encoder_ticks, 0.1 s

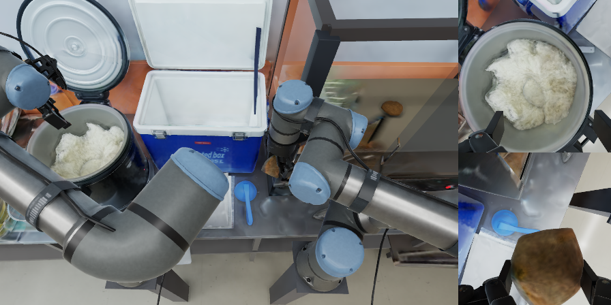R joints -27 -55 -125 -90 88 128, 240 -148 434, 3 -3 -100, -92 -40 -1, 65. L joints -31 -62 -108 -92 77 107, 328 481 554, 26 0 -97, -74 -64 -20, 87. Camera -181 -18 1159, 54 2 -84, 2 -100 -1
1739,1417,628,1020,3047,3510,65,1690,1344,819,999,2926,3265,87

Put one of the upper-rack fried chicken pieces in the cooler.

1731,1256,721,1072,3053,3470,64,1690,1344,819,999,2926,3265,87
